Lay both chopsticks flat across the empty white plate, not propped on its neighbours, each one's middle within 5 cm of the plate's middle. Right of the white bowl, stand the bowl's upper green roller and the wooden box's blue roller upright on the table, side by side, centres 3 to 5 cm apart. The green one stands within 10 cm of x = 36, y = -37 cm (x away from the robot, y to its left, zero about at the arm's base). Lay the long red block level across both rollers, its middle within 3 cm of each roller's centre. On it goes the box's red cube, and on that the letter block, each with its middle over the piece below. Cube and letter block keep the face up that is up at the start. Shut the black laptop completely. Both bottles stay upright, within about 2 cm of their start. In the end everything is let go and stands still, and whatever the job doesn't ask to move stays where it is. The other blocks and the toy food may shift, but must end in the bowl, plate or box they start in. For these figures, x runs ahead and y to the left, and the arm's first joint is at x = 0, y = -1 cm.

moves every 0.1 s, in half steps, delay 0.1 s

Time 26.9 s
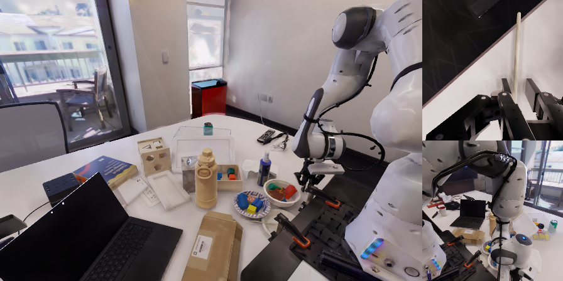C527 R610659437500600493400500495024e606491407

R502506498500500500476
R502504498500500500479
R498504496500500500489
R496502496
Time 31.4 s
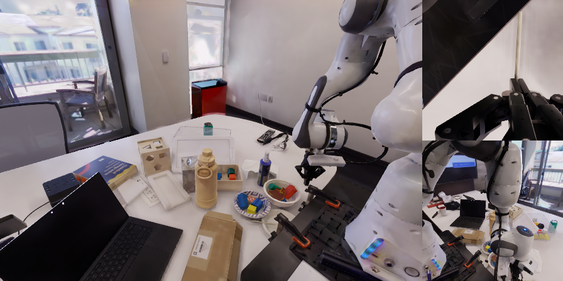C527 R605648436498599490400498505004e604480400

R423414446484532509496
R425412442484532507496
R425414440484532505496
R425418438484532503496
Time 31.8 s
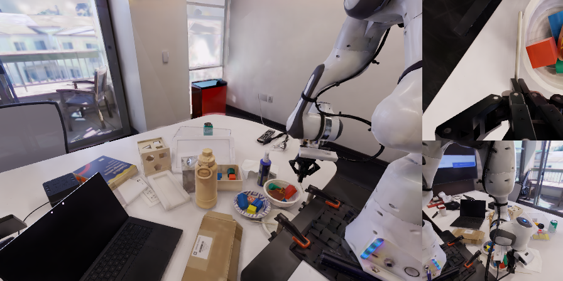C527 R594639431493599485402496521004e601472394

R425420438486532501496
R425422438488532497497
R425424436488532495496
R423428434489532487497
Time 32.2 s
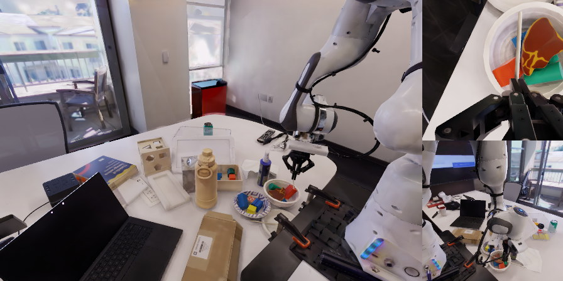C527 R583631425491598481407499537004e595465387

R427432434489532481497
R428440432491532476496
R430448429493532472497
R434460427495534474496
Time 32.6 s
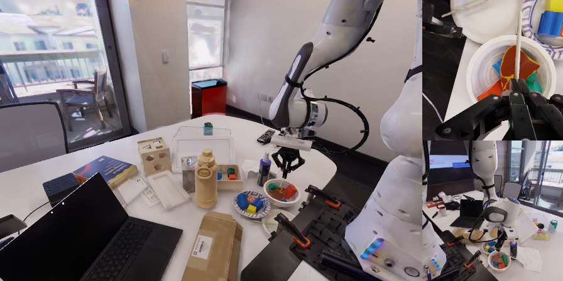C527 R571625419497598478414508550004e587461380

R438470425495538476497
R442480425497540480497
R446486425497542482496
R446492427499544486497
